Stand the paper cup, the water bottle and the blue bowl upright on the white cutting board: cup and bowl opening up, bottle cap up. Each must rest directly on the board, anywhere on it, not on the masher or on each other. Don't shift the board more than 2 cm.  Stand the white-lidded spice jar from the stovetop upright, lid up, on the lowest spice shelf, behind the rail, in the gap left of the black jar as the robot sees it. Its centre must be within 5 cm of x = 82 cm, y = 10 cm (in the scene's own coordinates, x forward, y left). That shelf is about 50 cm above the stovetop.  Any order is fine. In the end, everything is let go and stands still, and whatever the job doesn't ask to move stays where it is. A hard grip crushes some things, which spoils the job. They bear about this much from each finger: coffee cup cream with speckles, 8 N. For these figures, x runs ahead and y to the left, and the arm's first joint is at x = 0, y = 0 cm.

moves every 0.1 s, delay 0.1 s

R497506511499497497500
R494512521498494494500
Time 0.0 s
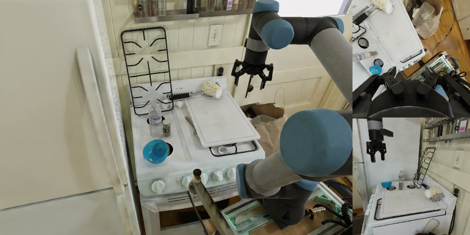C539 R571622443502600501595499470085

R489524541496488488500
R484534557494483484500
R480542571493479480500
R477547579492477478500
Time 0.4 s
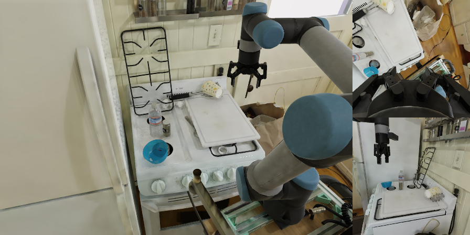C539 R570626452510600499597490478085

R476550584491476476500
R475551586491475476500
R474552587491475475500
R474552587491474475500
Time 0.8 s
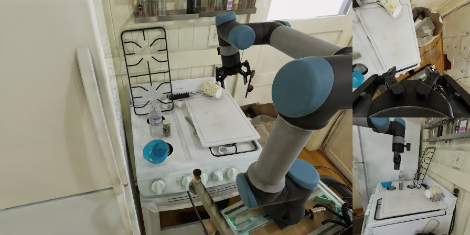C539 R564638471529596495596471499085

R474552588491474475500
R474552588491474475500
R474552588491474475500
R474553588491474475500
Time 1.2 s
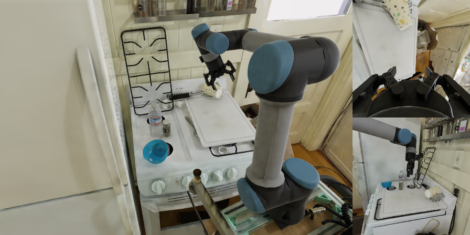C539 R559650493549587497585453521085

R475553588491476477500
R477554588492478479500
R481551580494484484500
R485548572496488488500
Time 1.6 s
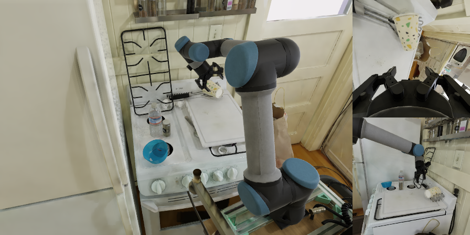C539 R553662514565576503569440541085

R490535551497493493500
R494524533498496496500
R497514518499498498500
R499508509
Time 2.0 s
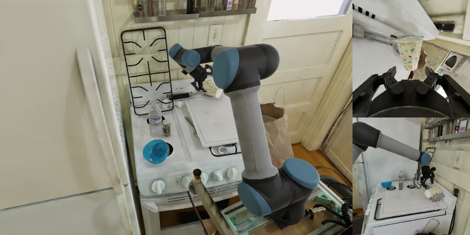C539 R550670528570571506561436547085

R500505504
R500503501
hold
hold
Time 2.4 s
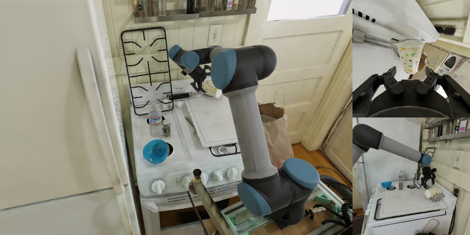C539 R550672530571571506560436548085

hold
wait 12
R509509500
R518518499500499500500
R524523500
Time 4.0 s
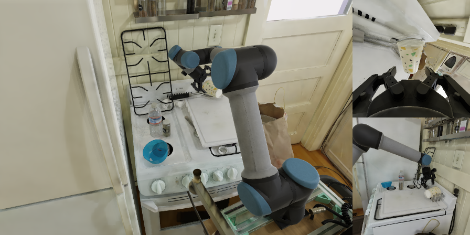C539 R551673530571571506560436548085

R528526500
R527525501
R526524502
R519518502500499500482
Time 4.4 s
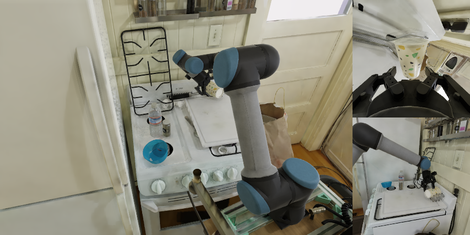C539 R557678529570571506560436548085

R513512502500499500482
R508507502500499500482
R504503501
R502501501500500500495
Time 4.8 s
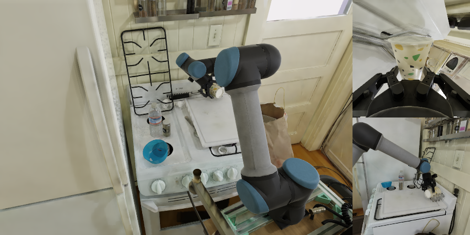C539 R560682530570571507560436549070

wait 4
R500500501
R499500502
R498500503
R498501503
R498502503
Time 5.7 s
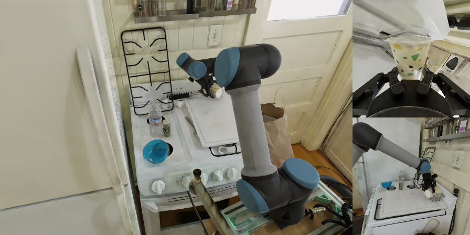C539 R560682530570571507560436549067

R498503503
R497503503
R497503503
R497503503
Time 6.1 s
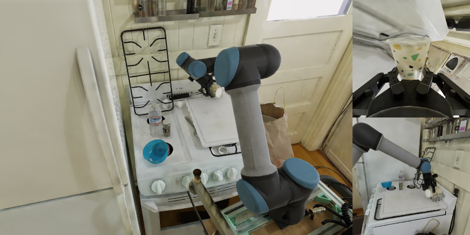C539 R560682531570571507560436548067

R497504503
R497504503
R496504502
R496504502
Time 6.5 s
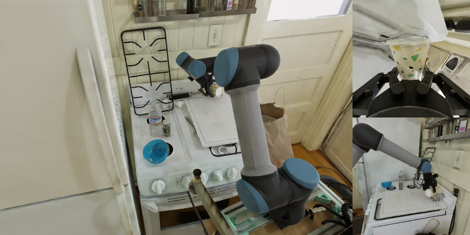C539 R560681532570571507560436548067

R496504502
R496504502
R497504502
R497504502
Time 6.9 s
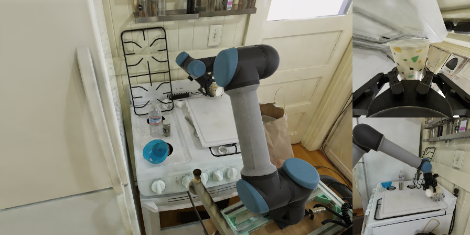C539 R559682532570571507560436548067

R497504502
R496504502
R496504502
R496504502
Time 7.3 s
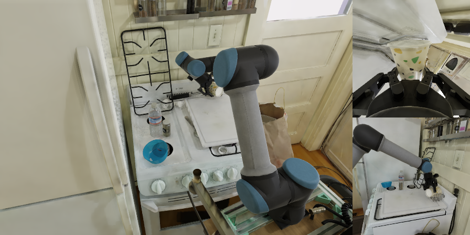C539 R559682533570571507560436548067

R500500500
R500500500
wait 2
R499491497
R499482494
R498466489
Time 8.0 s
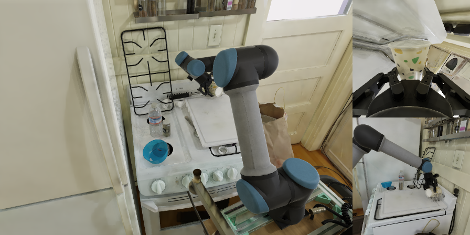C539 R559681533570571506560436549067

R496452485
R496458487
R496469490
R497481494
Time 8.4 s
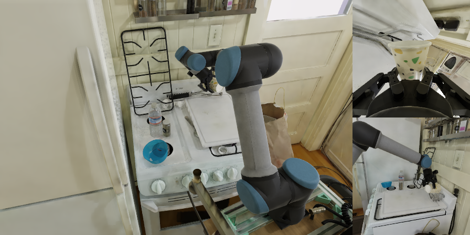C539 R559672530570571506560436549067

R498490496
R498494498
R498497499
R498498499
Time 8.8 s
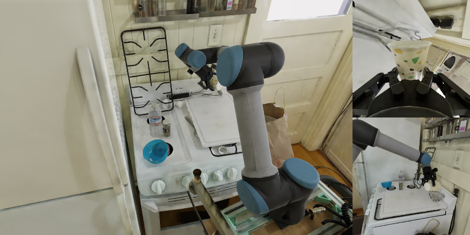C539 R559669529570571506560436549067

R498499500
hold
hold
hold
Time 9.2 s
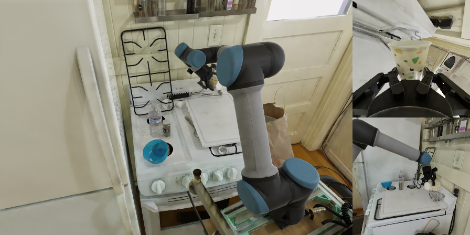C539 R558669529570571507560436549067

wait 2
R502502498502498505500
R502503497503495509500
R504505494506490518500
R506505491508486525500
R507506489510483531500
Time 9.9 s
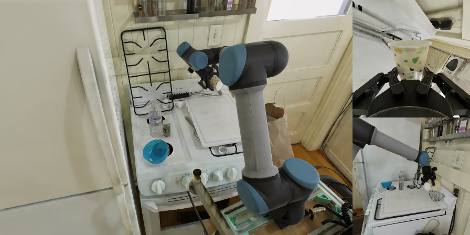C539 R558669528564576511563440549067

R508505488511481534500
R508505487512480536500
R508505487513480537500
R507504487513479537500
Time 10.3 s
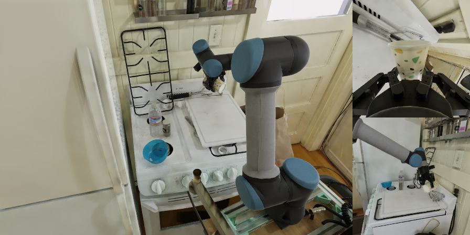C539 R560671526539589526570454554067

R507504486513479537500
R507503486513479537500
R507503485513479537500
R507503485513480537500
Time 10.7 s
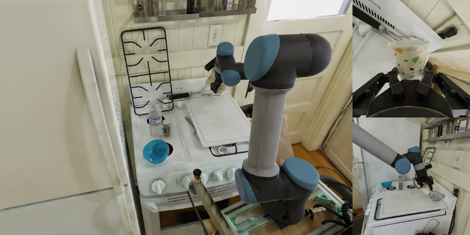C539 R561672523504592539572470562067

R507502485514480537500
R507502485514480537500
R508502484514480537500
R508501484513480538500
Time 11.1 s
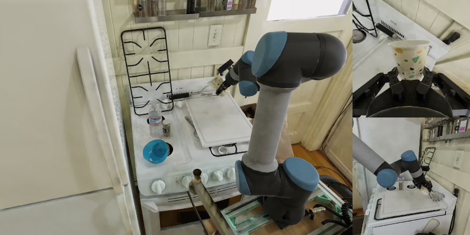C539 R562673520469583546568485572067

R508501484513480538500
R509502483513480538500
R509502483513480538500
R510502483513480538500
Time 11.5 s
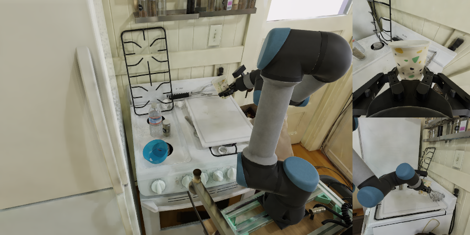C539 R564673516437563546557497582067

R510502484513481538500
R510513486511484534500
R509524489509487530500
R508533493506492521500
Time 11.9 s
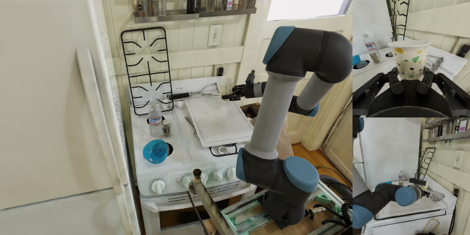C539 R565674512415536538541503591067

R506539496504496514500
R504535498502498508500
R502530499501499504500
R501521500501500502518
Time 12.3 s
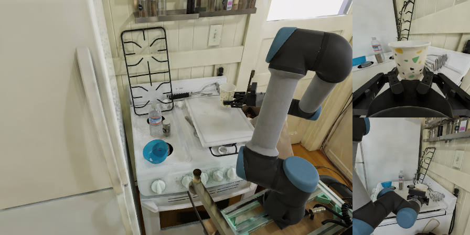C539 R567682511409522534536505593067

R501514500500500501518
R501509500500500500518
R501506499500500500518
R501504499500500500505
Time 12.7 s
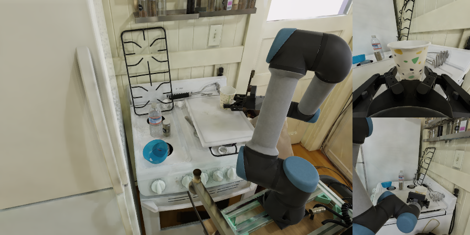C539 R567685511408521534536504593082

R501503499
R501503499
R501502499
hold
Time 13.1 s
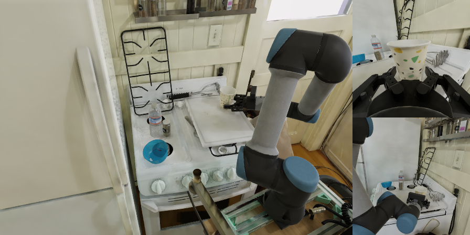C539 R567686511408521534536504593085

hold
hold
hold
hold
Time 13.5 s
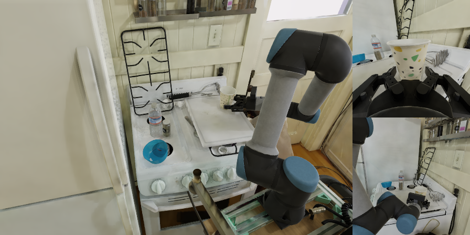C539 R567686511408521534536504593085

R509492497
R519483493
R530464489499500497500
R539447487499501494500
R533428489498502487500
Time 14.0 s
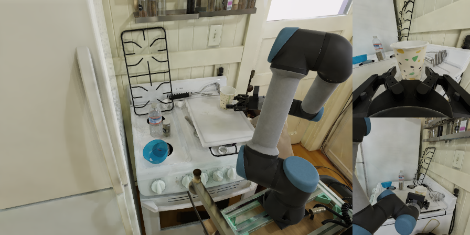C539 R571683509408521534536505593085

R525414491497502481500
R507414490495503478474
R493419487494504476474
R471437479494506478474
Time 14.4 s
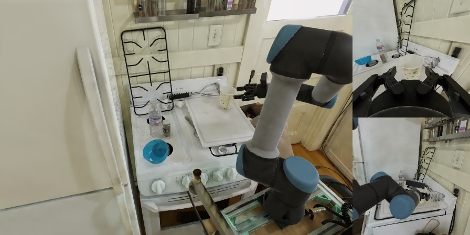C539 R577665506412534534537504593085

R453454471495507481490
R435472463495508484488
R423486457495509487500
R415494452495510488500
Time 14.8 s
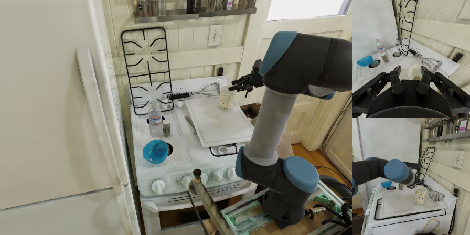C539 R567654500421550535542503591059

R410499450495510489500
R408501448496510490500
R408502448496510490500
R408502447496510491500
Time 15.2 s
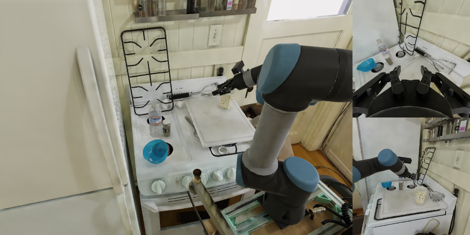C539 R546654489430560538549503587060

R408502447496510491500
R407502447496510491500
R407502447495510491500
R407502447495510491500
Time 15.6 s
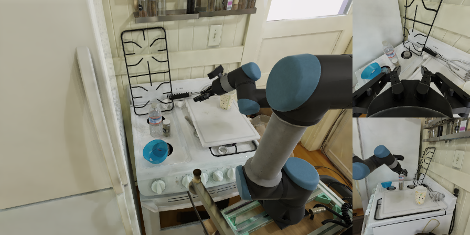C539 R524655476438567540556502583060

R407502448495509491500
R414501452496509492500
R421500456497508493500
R443499469498506495500
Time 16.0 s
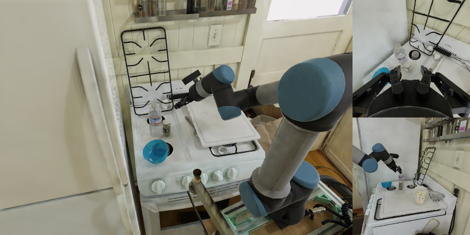C539 R502657464447574541563502578060

R462498480499504497500
R478497489
R488497495
R494497498
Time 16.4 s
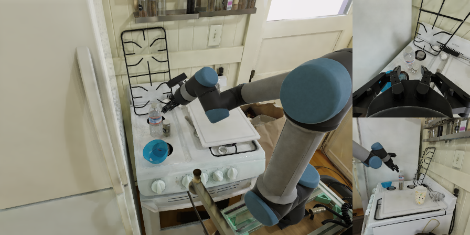C539 R491657458452577542566500575060

R497497499
R499498500
hold
hold
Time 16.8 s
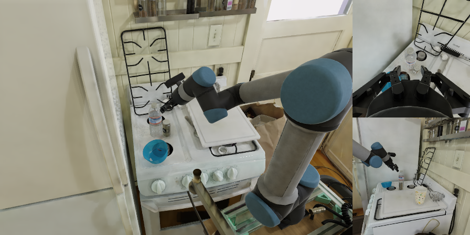C539 R490657458452577542566500575060

hold
hold
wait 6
R495500504496500496500
R489500508493501492500
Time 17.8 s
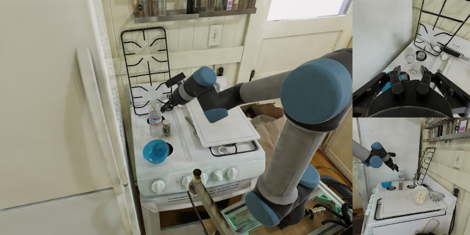C539 R490657458452577542566500575060

R480500515486503485500
R471500521480505478500
R466499526476506474500
R463499528474506471500
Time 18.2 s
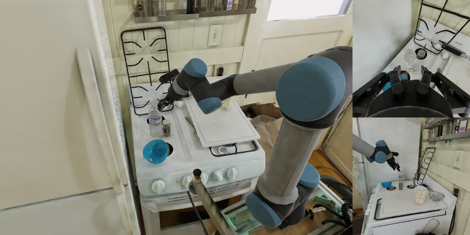C539 R486657461461585535568501574060

R467501525477505474500
R471504521481505478500
R478510516487503485500
R483514512491502490500
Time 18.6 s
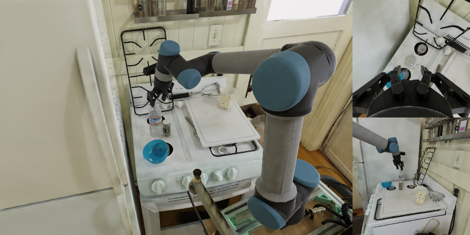C539 R478657468481597518571500570060

R488513508495501495460
R492511505497501497460
R495507503499501499460
R497505502
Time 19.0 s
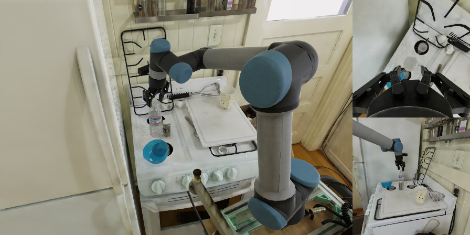C539 R475659470487598513572500569053

R498503501500500499460
R498502501500500499468
R498502501500500499474
R499502500499500499474
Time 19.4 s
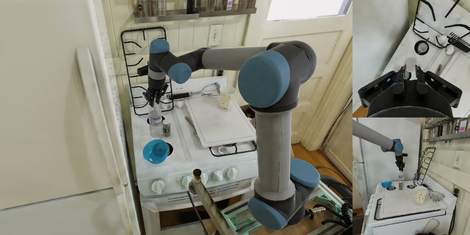C539 R475660470488598513572500569026

R500502500499500500474
R500502500
R500502499
R500502500
R498488500
R496474500
R492448500
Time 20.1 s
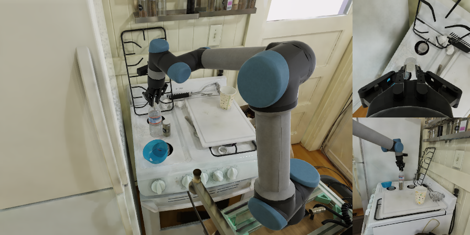C539 R474659470488598513572500569026

R488426500
R490411502
R492403504501501500490
R513419514501504500490
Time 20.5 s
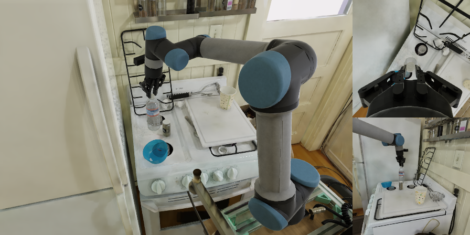C539 R472645471488599512572500569026

R532436523501506500490
R556460534501509500490
R574478543501512501490
R586490549501513501490
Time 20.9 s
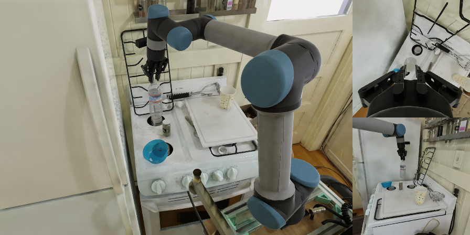C539 R478630476489599513575500566026

R594498552501514501490
R597503553501514501490
R598505553501515500490
R599506553501515500490
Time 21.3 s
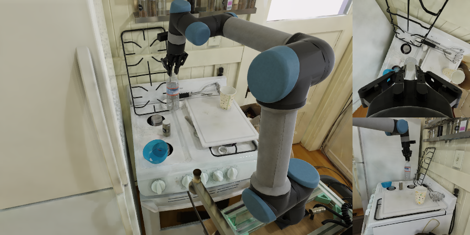C539 R499629488490599514582500557026

R599506553501515500490
R593512550501514500490
R586517546501512501490
R563527534501509501490
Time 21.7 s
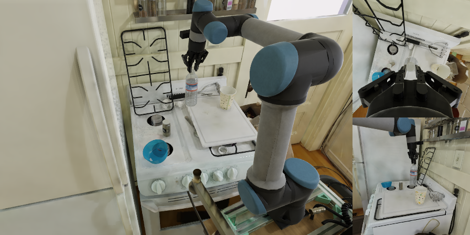C539 R523632501493598516589499546026

R542535522500506501490
R524533512500503501490
R513528505
R506520502500501500529
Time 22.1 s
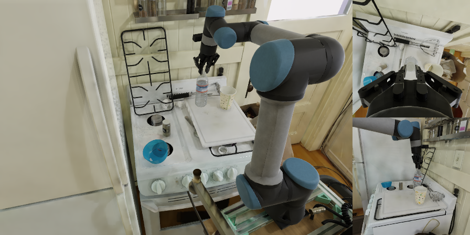C539 R535639508493598516591500541026

R503513501500500500529
R502507500500500500529
R501504500500500500529
R501503500500500500523
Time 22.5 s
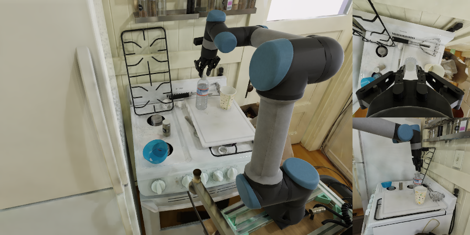C539 R536642508493598516591500540040

R501502500500500500508
R501502500
hold
hold
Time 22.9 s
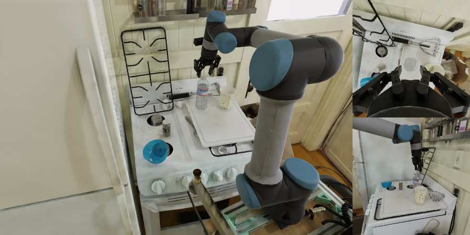C539 R536643508493598517592500540055

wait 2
R499488498
R499476497
R489480482499500499492
R479485467498500499492
R467502448497500498492
